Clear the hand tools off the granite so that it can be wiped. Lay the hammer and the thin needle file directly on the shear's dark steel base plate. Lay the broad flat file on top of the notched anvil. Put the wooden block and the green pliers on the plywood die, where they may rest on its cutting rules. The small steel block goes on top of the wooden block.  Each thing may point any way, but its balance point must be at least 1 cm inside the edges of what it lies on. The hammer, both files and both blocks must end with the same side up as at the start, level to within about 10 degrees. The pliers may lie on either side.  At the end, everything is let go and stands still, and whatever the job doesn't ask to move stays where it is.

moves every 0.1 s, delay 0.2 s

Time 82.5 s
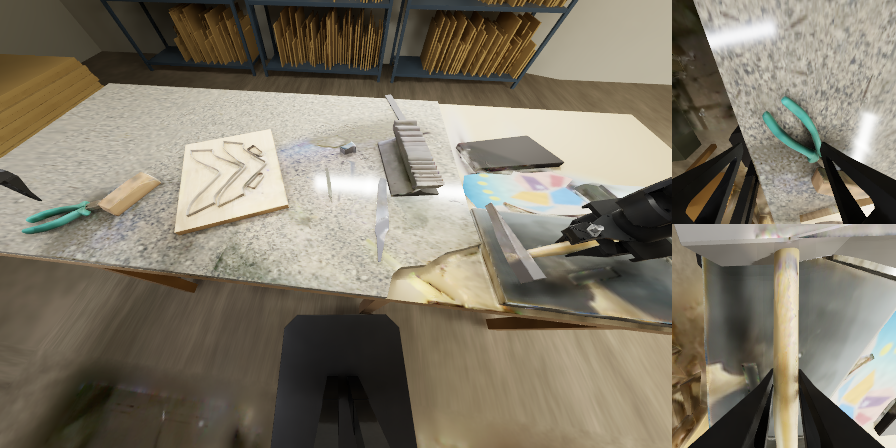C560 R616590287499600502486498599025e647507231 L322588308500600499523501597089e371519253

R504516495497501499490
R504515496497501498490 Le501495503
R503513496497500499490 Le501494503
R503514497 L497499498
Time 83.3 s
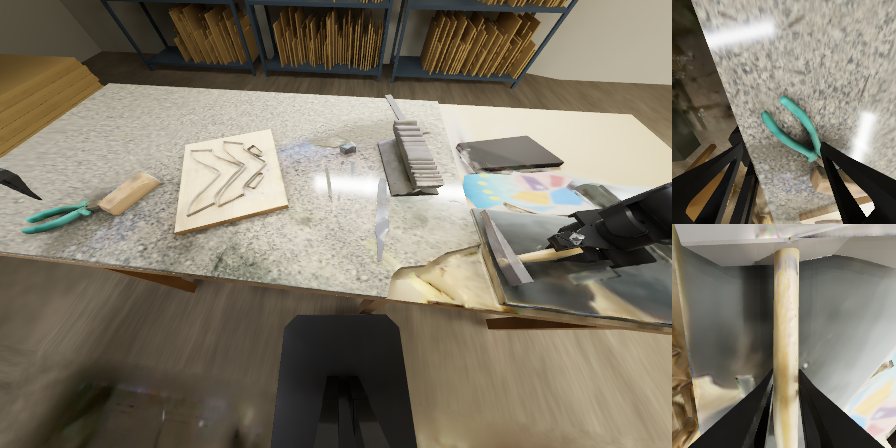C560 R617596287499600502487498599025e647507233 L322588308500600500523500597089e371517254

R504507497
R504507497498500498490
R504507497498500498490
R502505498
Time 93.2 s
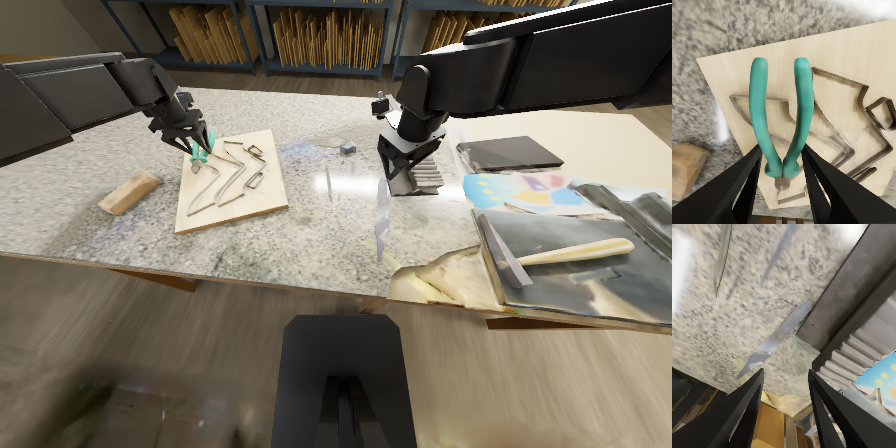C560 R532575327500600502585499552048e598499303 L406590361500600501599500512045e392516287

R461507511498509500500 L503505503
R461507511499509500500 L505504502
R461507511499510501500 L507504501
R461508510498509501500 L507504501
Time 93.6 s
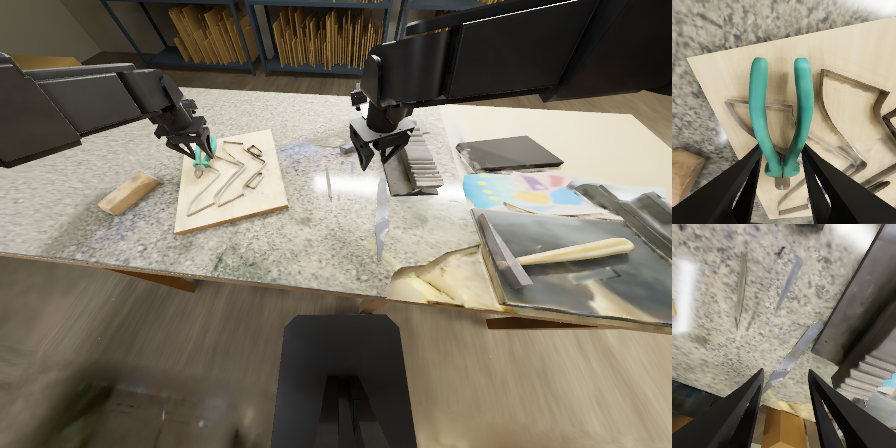C560 R519575333501600502592499538048e585501309 L405593361498600500599502513045e393516289

R461511510498510500500 L506505500
R462513510499510500500 L505504500e505496504
R473512504499505500500 L505502501e505494504
R479515501498504500500 L500503498
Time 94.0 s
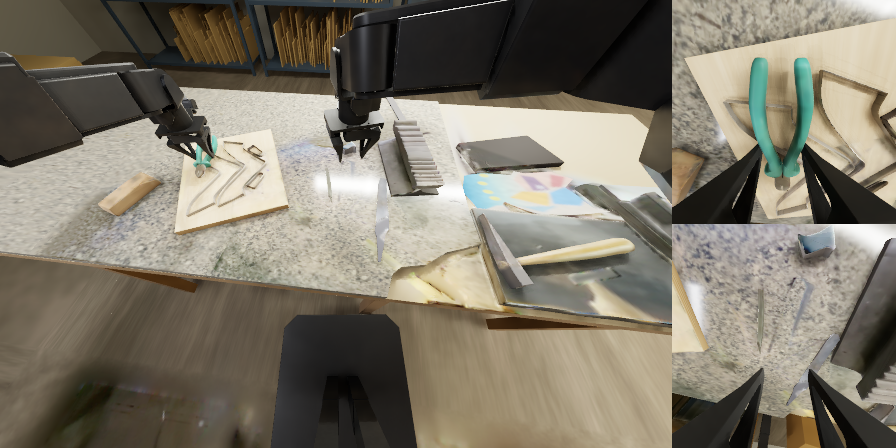C560 R507576339501600502597499523048e572504313 L406593361500600500599500514044e394516289

R481516502498505500500 L499503498
R477518500498504500500 L499501499
R479516496
R486515495 L499502498
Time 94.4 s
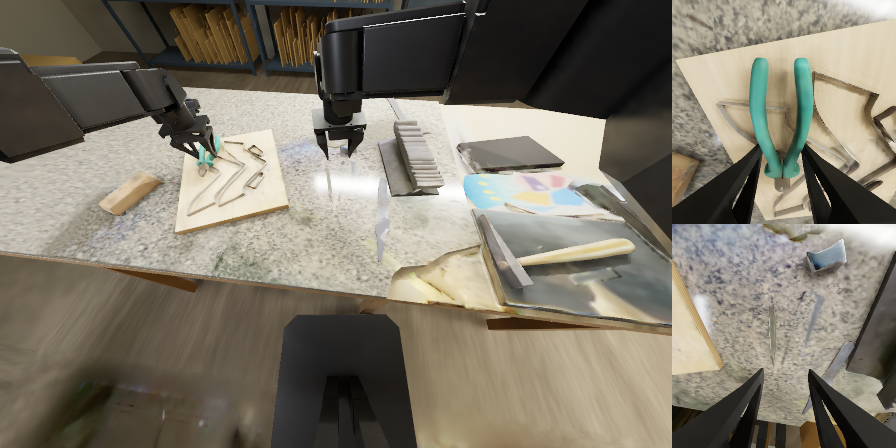C560 R501578343501600502599499514048e564508315 L407593362500600500599500513044e395515290

R492516496 L499503498
R492517494 L498502498
R492516493 Le502494502
R491515493 Le502493502
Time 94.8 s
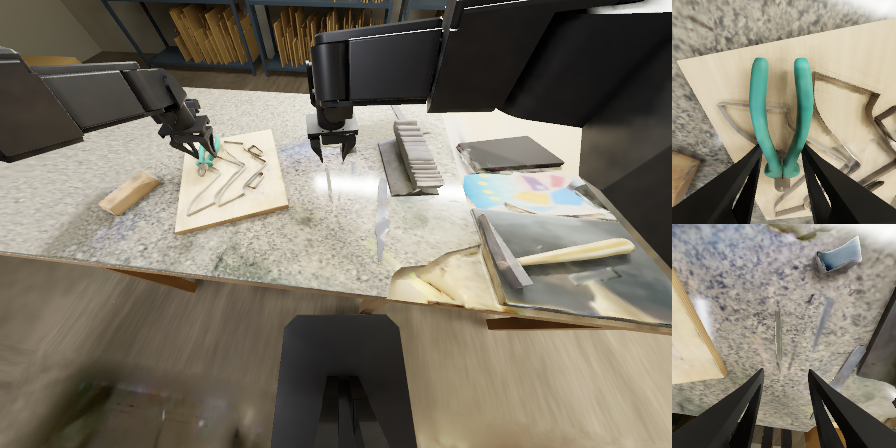C560 R498582344501600502599499512048e560510315 L407593362500600500599500513044e395514290

R491515493 L498501499
R491515493
R491513493 L502500501
R492510493 L502500501
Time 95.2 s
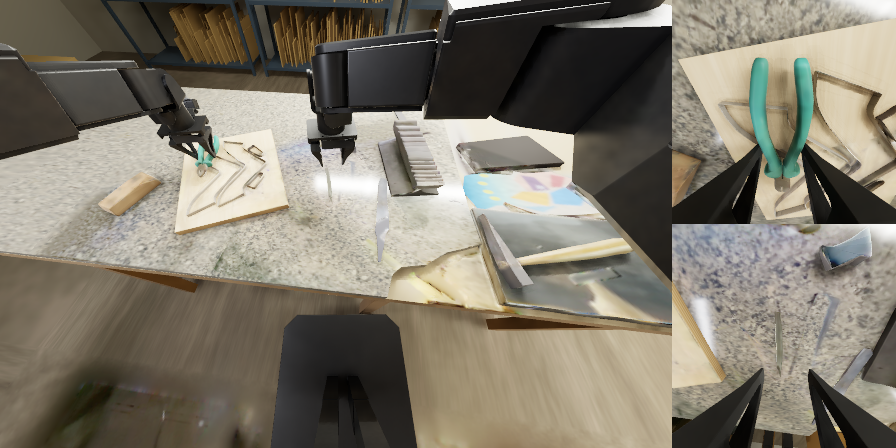C560 R498584344500600501599500511048e560513315 L406593361500600500599500513044e395513291

R492508494 L502500501
R493508494
R493508494
R493508494
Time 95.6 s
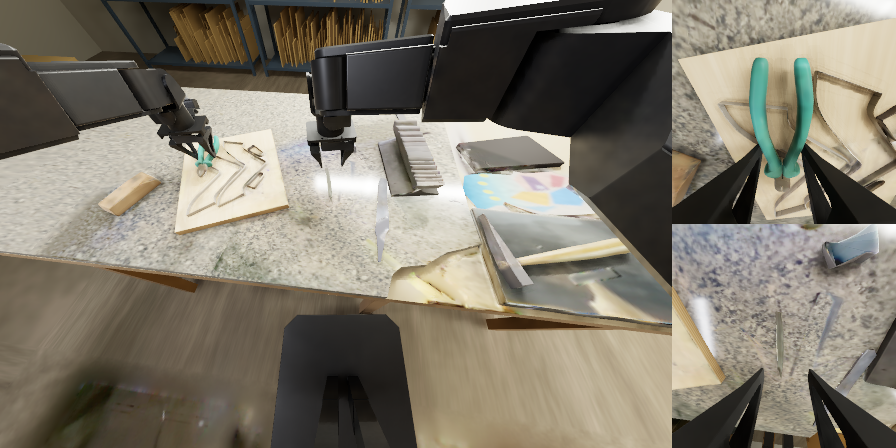C560 R497585344500600501599500511048e559513315 L406593361500600500599500513044e395513291

R494506494
R497504497
R500502499
hold
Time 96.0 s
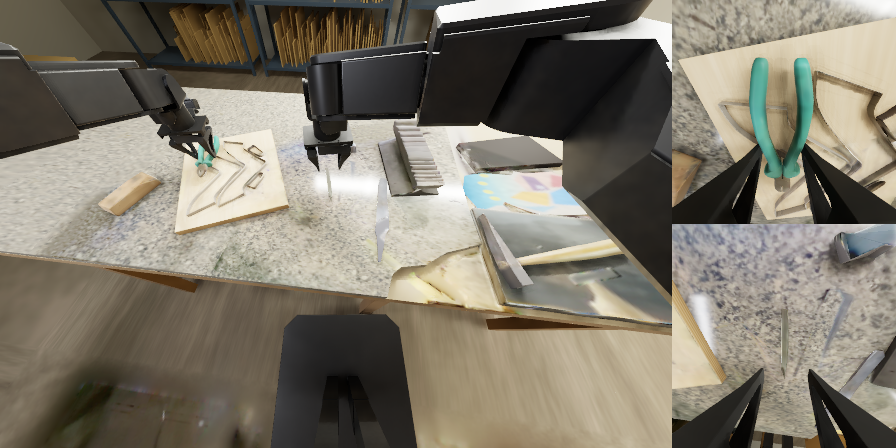C560 R496587342500600500599500513048e558515315 L406593361500600500599500513044e396513291

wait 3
R499509501500501500500 L500500500500501500523
R499517502500502500500 L500500500500501500523
R499525501 L499500500500500500520
R501527502
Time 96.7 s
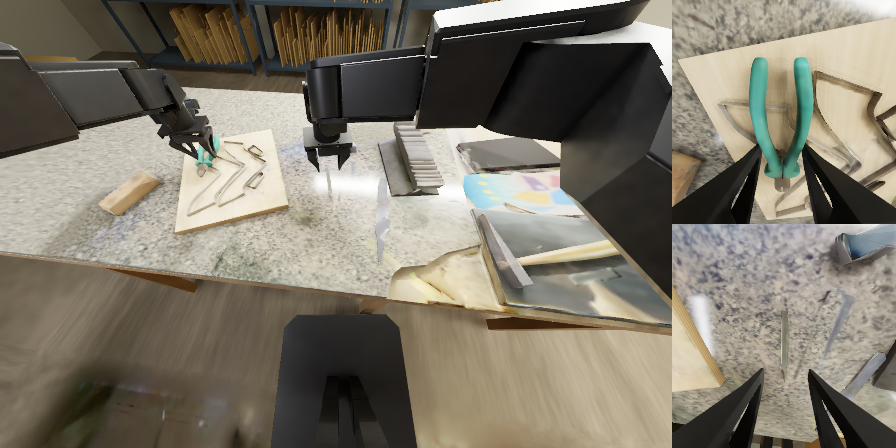C560 R495589342500600501599499513048e558516315 L406594361499600500599501513054e396513291

R501522502 L500490501
R501516501 L500483501
R500511502 L500480501
R500506502 L500482503
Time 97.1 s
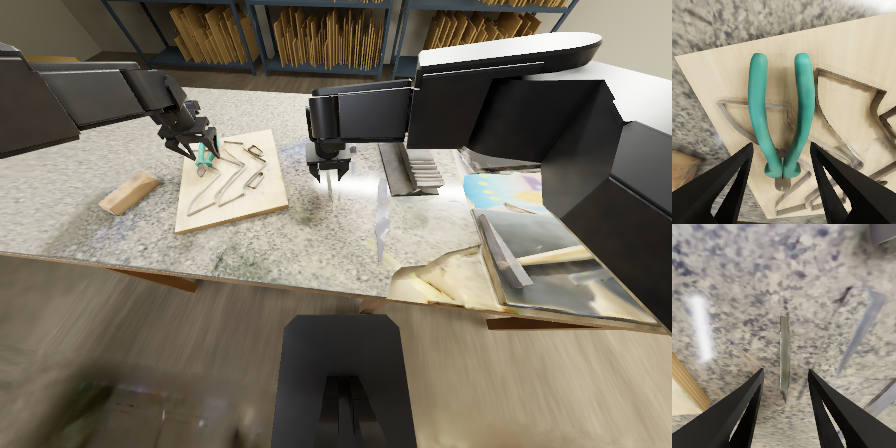C560 R495598342500600500599500512048e557523315 L406593361499600499599501513065e396512291

R501503502 L499486502
R501501502 L498488499
R501501502 L497486500e499487497
R501501502 L496485501e499486497
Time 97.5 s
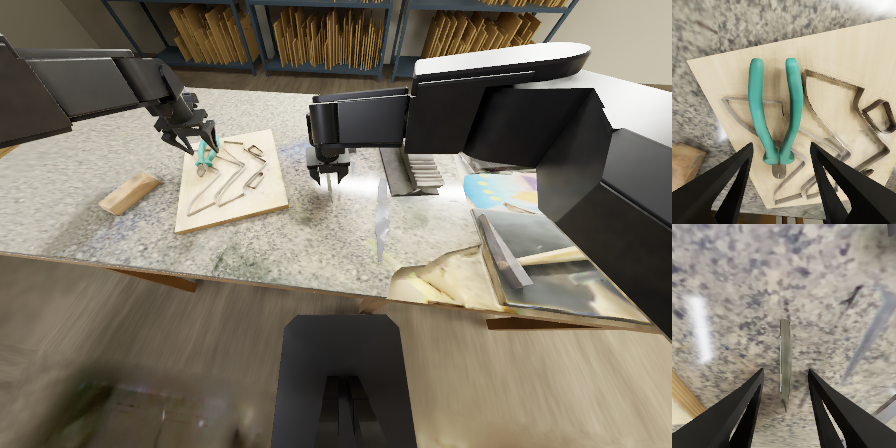C560 R495600342500600500599500512048e556525315 L408589361500600499599500512065e396510291

R501501502 L494487500
R501501502 L497490499
R501501502 L497491498
R501501502 L496492499
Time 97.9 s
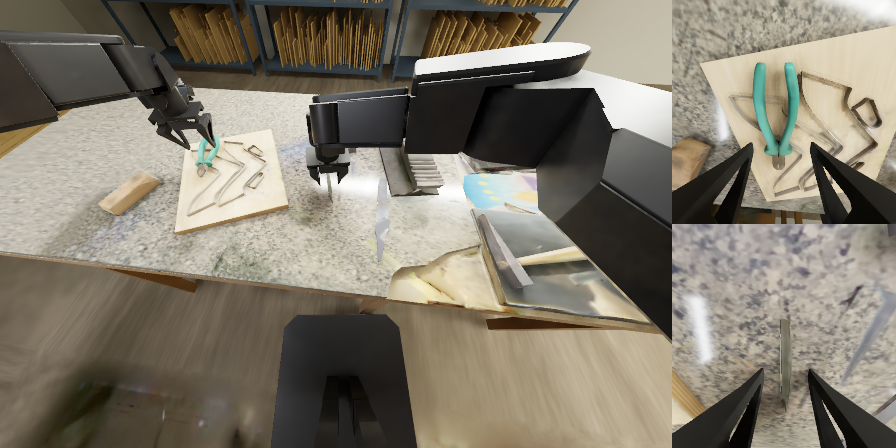C560 R495600342500600500599500512048e556525315 L408585362500600499599500513065e396507291

R501501502 L495494499
R501501502 L494496498
R501501502 L494497498
R501501502 L494496498
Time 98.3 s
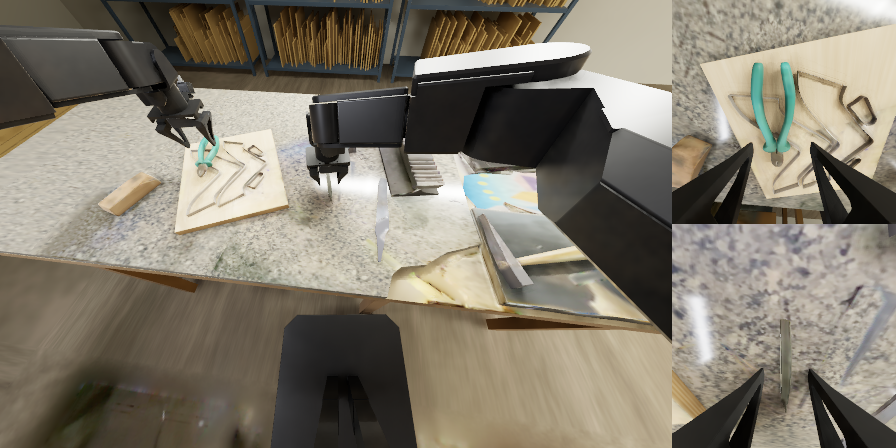C560 R495600342500600500599500512048e556525315 L409584362500600499599500512065e396506291

R501501502 L494496498
R502501502 L496497499
R501501501 L498499500
R502501501
R502501501
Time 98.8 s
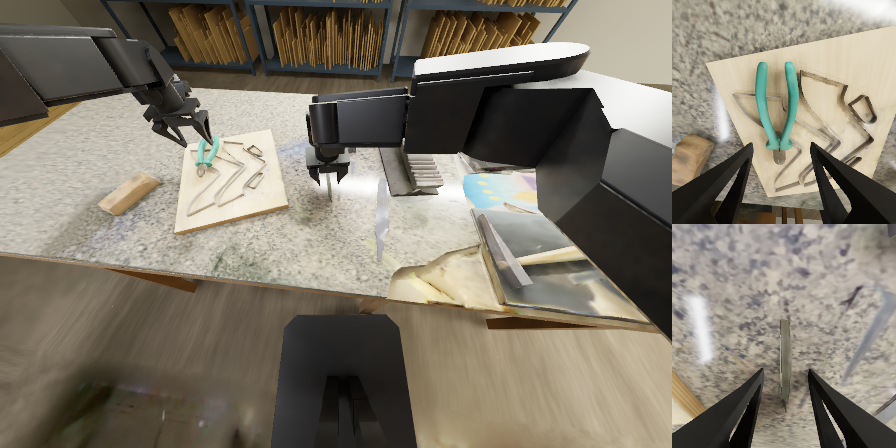C560 R495600342500600500599500512048e556525315 L407583361500600500599500512065e395506290

R501501501
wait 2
R501503501
R501505501
R502505501500501500460
R502505501500501500460
R503505498499501500473
R502505496498500500493
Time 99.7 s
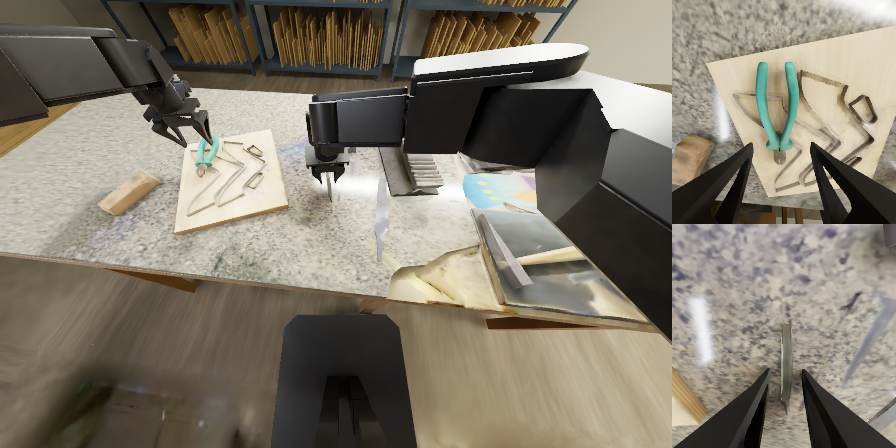C560 R495600344500600502599500512025e556525315 L407583361500600500599500512065e395506290

R502504496
R502504496
R501504496
R500496496
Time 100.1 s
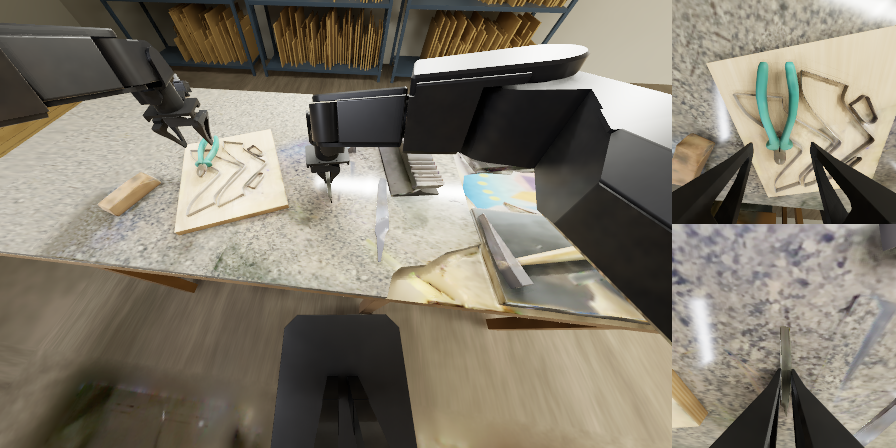C560 R495600344499600502599500511011e556525315 L407583361500600500599500512065e395506290

R500487496
R500476497
R499465500
R498468503
R499477506503499501500
R500488503
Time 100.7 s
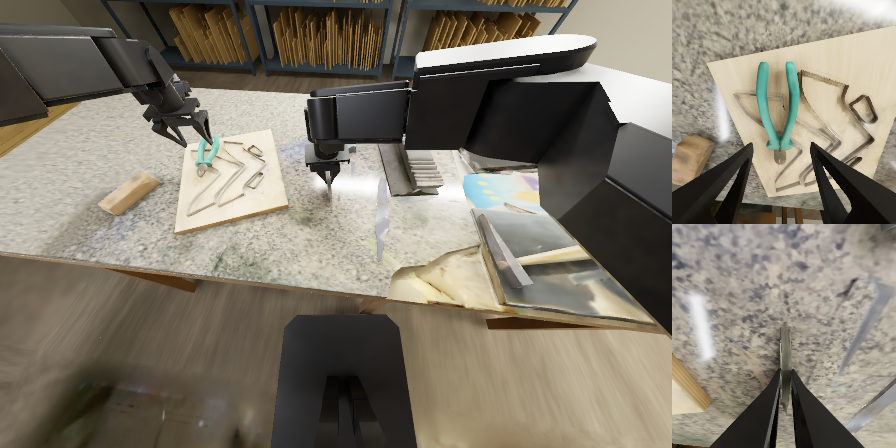C560 R495597342501600499599499511011e556523315 L407583361500600500599500512065e395506290

R500489502
R500489501
R500489501
R500490503
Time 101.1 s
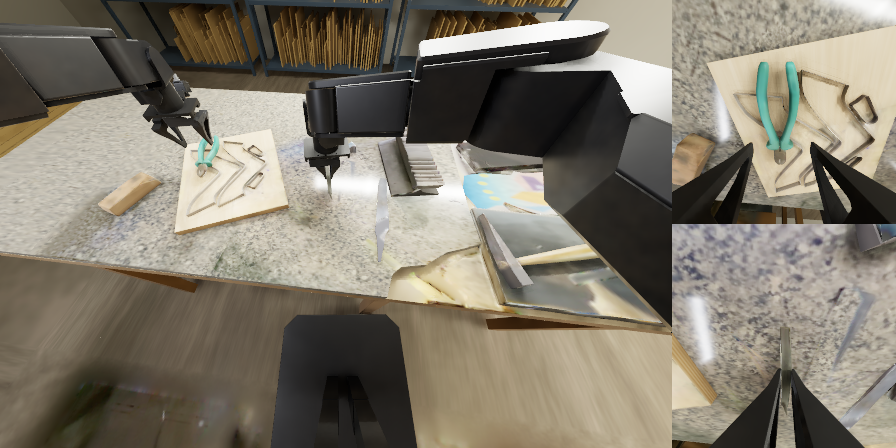C560 R495595342501600500599499511011e556521315 L407583361500600500599500512065e395506290

R500493503
R500496501
R499498500
hold
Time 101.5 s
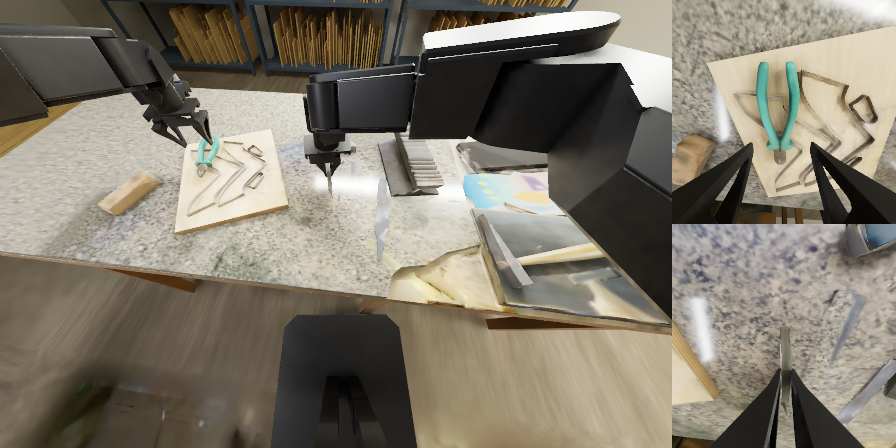C560 R495593343501600501599499511011e557519315 L407583361500600500599500512065e395506290

hold
hold
hold
hold
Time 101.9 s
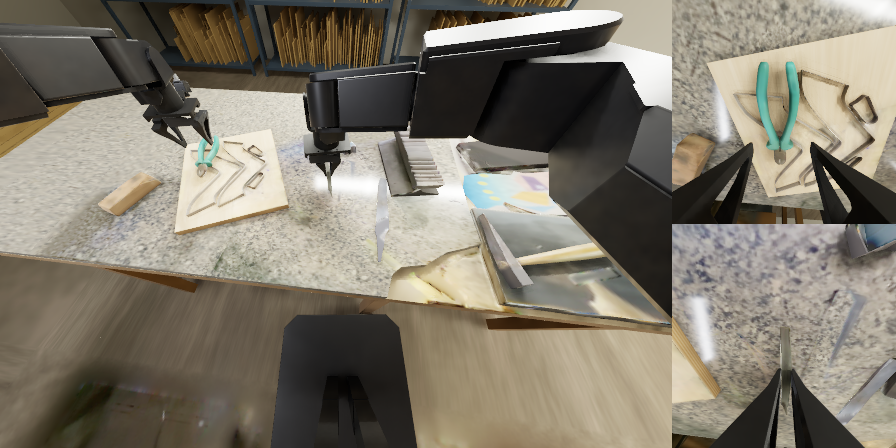C560 R495592343500600501599499511011e557519315 L407583361500600500599500512065e395506290

R500489500 L490500493500504500500
R501477500 L480500487500508500500
R507468500502498500500 L471501480500508500500
R514468498502497500500 L471502479500509500500
R523478493500494500500 L473501479499511499506
R528485491500491500500 L474500481499511499506
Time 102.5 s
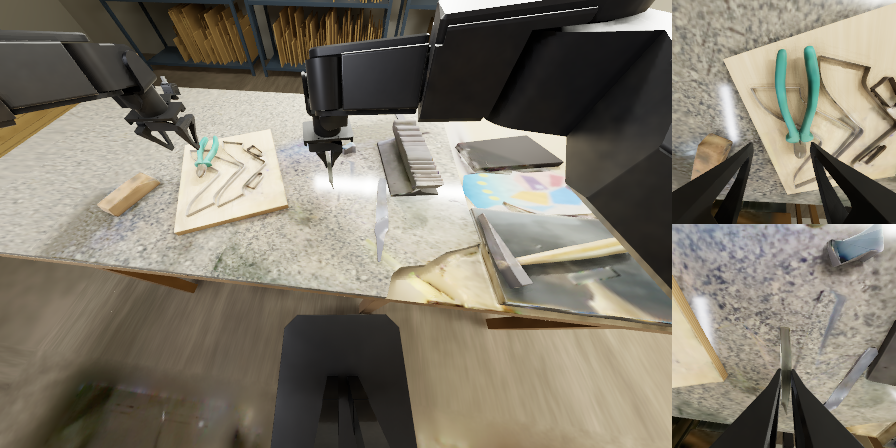C560 R497583342500600501599499513011e560512315 L398583356500600500600500501065e389505284

R533493489500490500500 L471500482500510500508
R535497488500490499500 L469500481500509500506
R535501487500491498500 L467500481500508500508
R534502488501490498500 L464500482501507501506
